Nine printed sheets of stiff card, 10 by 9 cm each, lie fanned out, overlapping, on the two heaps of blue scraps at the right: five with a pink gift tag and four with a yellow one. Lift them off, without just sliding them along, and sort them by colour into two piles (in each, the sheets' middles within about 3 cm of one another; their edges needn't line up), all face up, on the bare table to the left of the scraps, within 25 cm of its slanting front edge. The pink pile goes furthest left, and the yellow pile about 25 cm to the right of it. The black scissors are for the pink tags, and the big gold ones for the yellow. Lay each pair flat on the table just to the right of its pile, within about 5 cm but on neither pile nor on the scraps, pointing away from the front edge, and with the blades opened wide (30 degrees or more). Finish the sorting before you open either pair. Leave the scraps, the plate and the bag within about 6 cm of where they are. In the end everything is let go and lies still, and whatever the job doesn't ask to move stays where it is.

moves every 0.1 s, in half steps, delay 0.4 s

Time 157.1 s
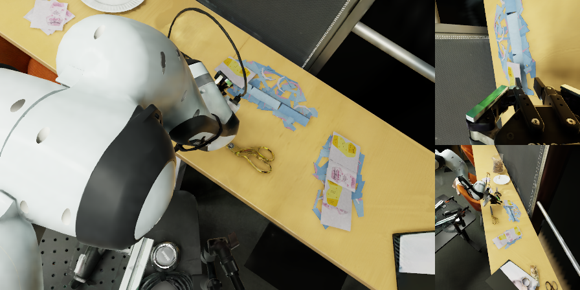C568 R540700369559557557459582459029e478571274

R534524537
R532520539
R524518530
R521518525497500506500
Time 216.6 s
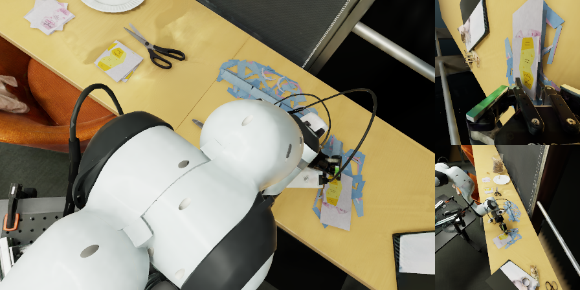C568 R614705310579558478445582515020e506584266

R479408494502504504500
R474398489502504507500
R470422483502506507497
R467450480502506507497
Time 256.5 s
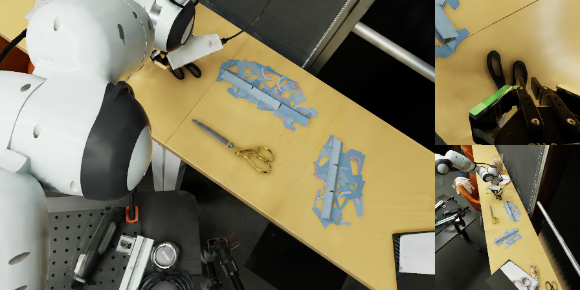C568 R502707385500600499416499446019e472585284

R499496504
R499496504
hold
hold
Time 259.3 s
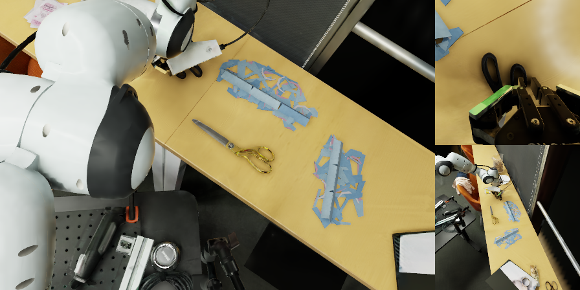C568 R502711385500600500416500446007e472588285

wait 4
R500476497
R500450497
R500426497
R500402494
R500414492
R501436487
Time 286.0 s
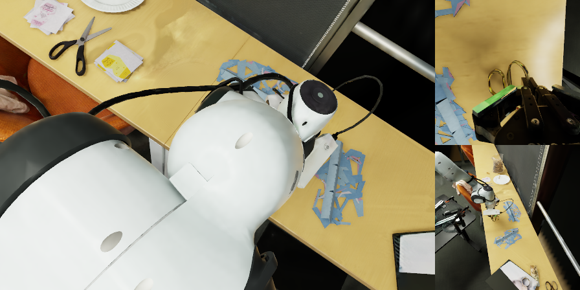C568 R560700316499600499435498424008e498559252

R504504504
R504504504
R504504504
R503504503
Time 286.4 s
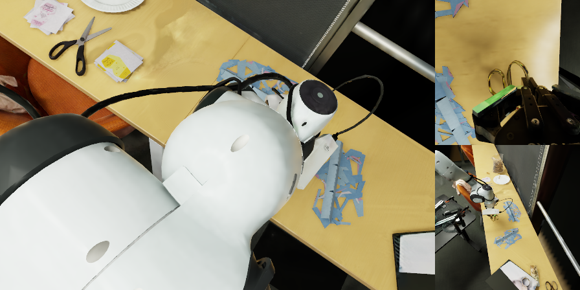C568 R560698315499600499435498424008e497558251

R504504501
R503504500
R503504500
R503504500
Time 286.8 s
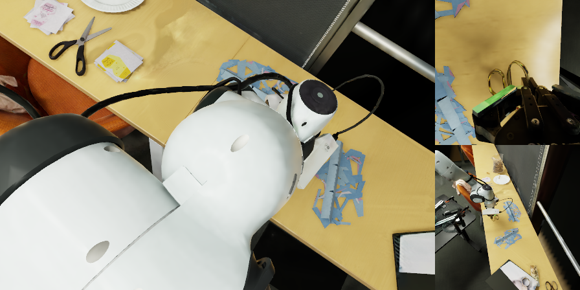C568 R560698315499600499435499424008e497558251

R475504515500514500492
R450506530500526500492
R433504539500532500492
R418502546500536500492
R412498547500540500492
R419496539500540500492
R422492536500540500492
R420488535500542500492
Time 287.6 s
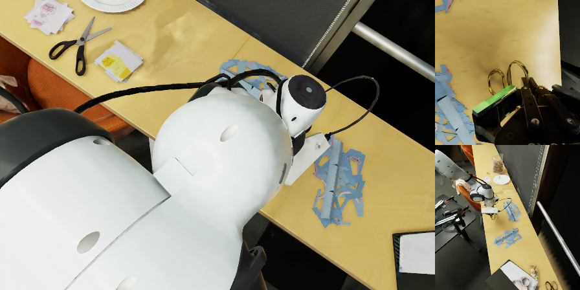C568 R553699320499600499426499433008e494558253

R425486533501542499492
R420484535501542499492
R416484537503544500492
R419484534501542501492
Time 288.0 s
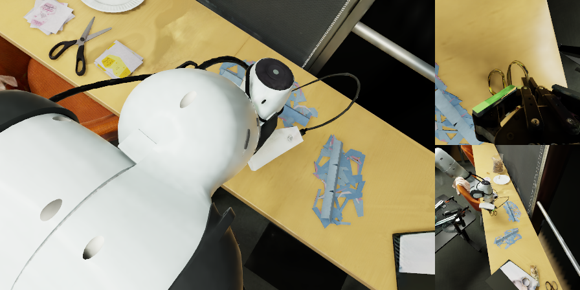C568 R542701326499600499416499445008e490558257

R418484535501542501492
R418484535501544501492
R425484533501542501492
R420484535501542501492
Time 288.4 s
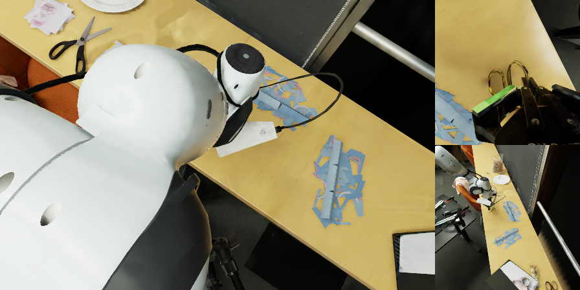C568 R529701334500600499407500464008e484558260

R419484536500544500492
R423486535500542500492
R421486538500542500492
R418486541500544503492
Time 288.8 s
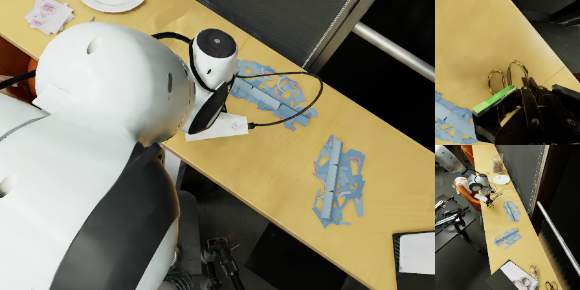C568 R518701339500600499402500481008e478557263

R426488540500542503492
R425492545500544503492
R428498545499546501492
R443502537499540501492
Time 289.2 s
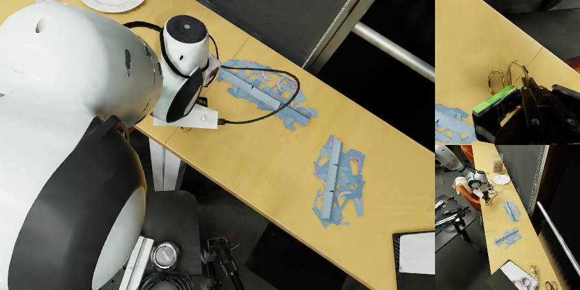C568 R505701345500600500400500502008e472557265

R453516533497526503492
R464528529497516506492
R477528525497510506492
R484534523497508506492
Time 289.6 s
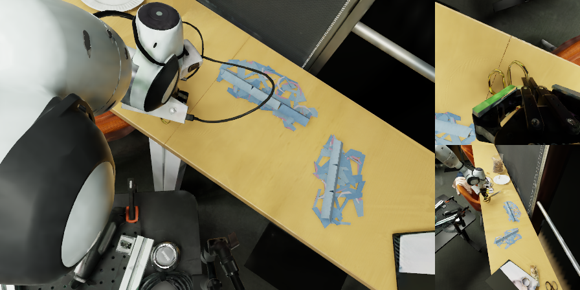C568 R493700351500600501402500522008e467558267

R484534523499506507492
R484532523499506507492
R485530522499506507492
R488526522500504506492
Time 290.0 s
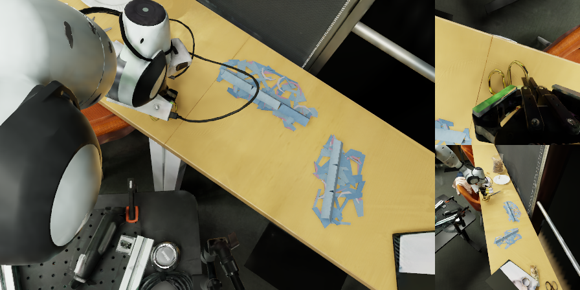C568 R489702352499600501403499526008e464559268

R492522520500504506492
R495520520502504504492
R496520519502504504492
R498522517
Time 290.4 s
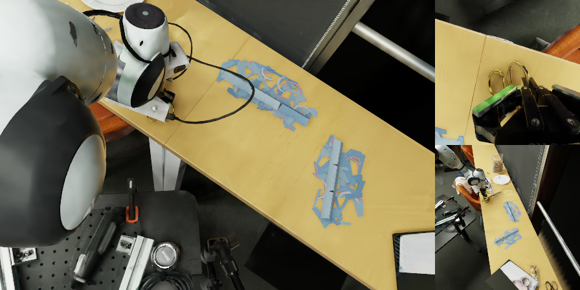C568 R487707353497600500404498527008e464562271

R498518517
R498514517
R498510517
R496506519
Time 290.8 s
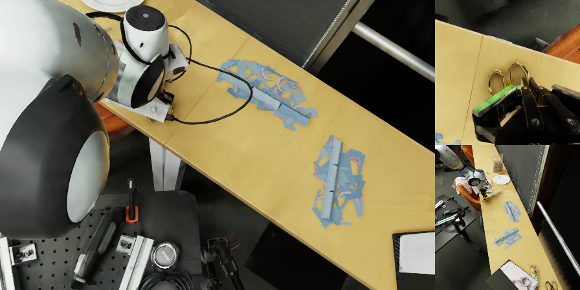C568 R487709353497600499404497528008e465564272

R496506516
R499504510
R499504504
hold
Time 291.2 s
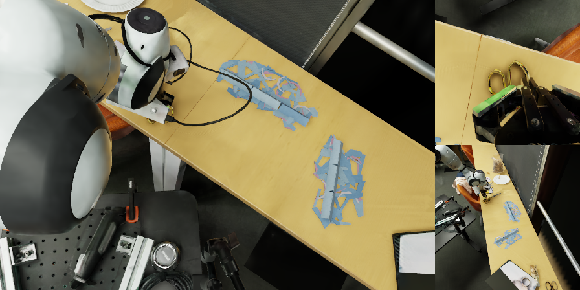C568 R487710354496600500404497529008e465565273

R498504496
R498504496
R498504496
R498504496
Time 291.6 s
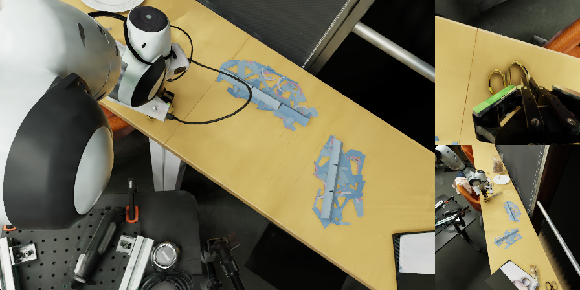C568 R487710356495600501404495529008e465566274

R498502496
R498502496
R498502496
R498502496
R490502499500512503492
R482500502500524506492
R476500505500534506492
R471500508499540504492
R468500511500542503492
R468500511499544501492
R471500514500544500492
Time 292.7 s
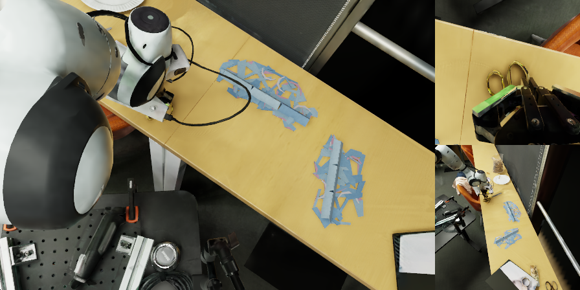C568 R485710357493600502407493536008e464566274

R476502516500544500492
R479502519500544500492
R484502523501544499492
R487504523501542499492
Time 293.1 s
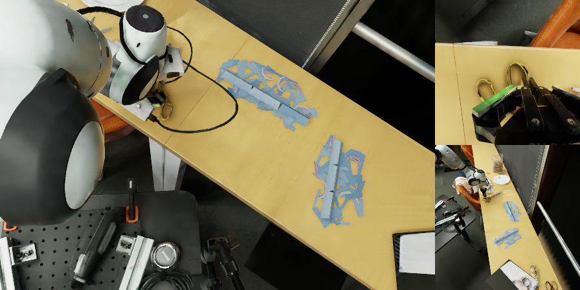C568 R481710358491600503415491552008e463566274

R489504523501538499492
R492504520501534499492
R495504520503532497492
R495504520503530497491
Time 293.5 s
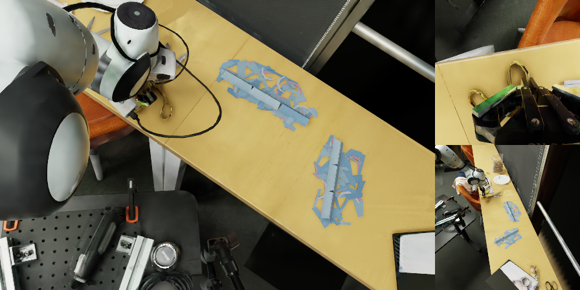C568 R476710361491599505429490570009e459566275

R496504521503532497491
R499504518503524497491
R502504513503516497491
R506504508501510496491
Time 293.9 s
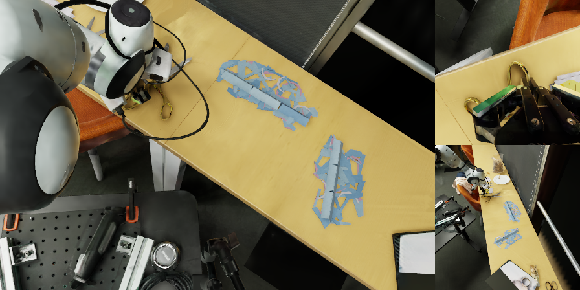C568 R474710363491599506440490579009e457567275

R507502507501508496491
R507502507501508496491
R507502507503506497491
R506500505503504497491
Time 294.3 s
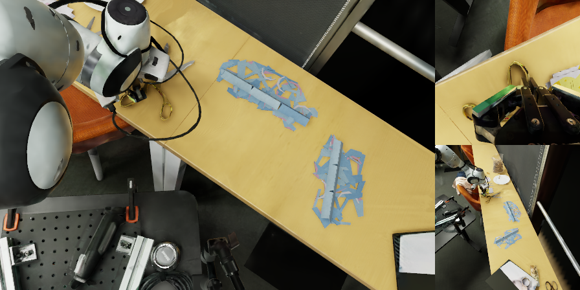C568 R473710364491599507446489583009e456568276

R504500504
R503498503
hold
hold
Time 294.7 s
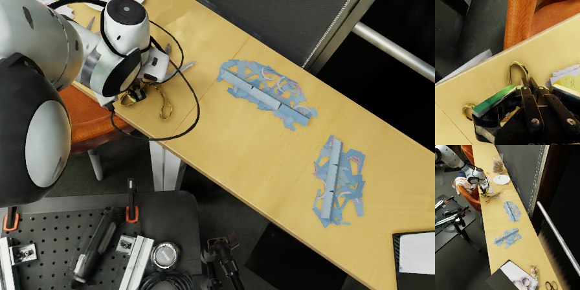C568 R474711365492599507448490585009e455568276

hold
R500494500
R500492500
R500492500500500500514
